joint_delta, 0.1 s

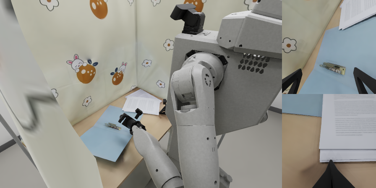R joints 47 -5 -2 120 9 -14 25, 293 -167 15, 74 38 -55, 45 -89 -1, 0. L joints -33 36 -15 -127 -30 14 9, 388 149 134, 83 -40 -38, -54 -46 -71, 89. Camera -117 661 830, 49 -66 -56, -80 -60 0

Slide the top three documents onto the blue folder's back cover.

R493495507499503497505500
